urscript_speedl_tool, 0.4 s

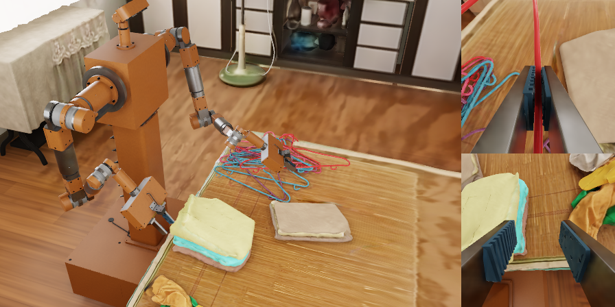R -219 1128 1213, 58 81 -9, -39 17 -90, 41. L 260 1195 1644, 76 65 3, -5 10 -99, 5. Camera 1350, 0 56 83, 100 0 0

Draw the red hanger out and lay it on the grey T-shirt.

speedl(in_tool([0.000, 0.000, 0.000, 0.00, 0.00, 0.00]), a=5) # right
rq_move(134) # right
speedl(in_tool([-0.011, 0.288, 0.067, -0.46, -0.08, 0.22]), a=5) # left
rq_move(255) # left
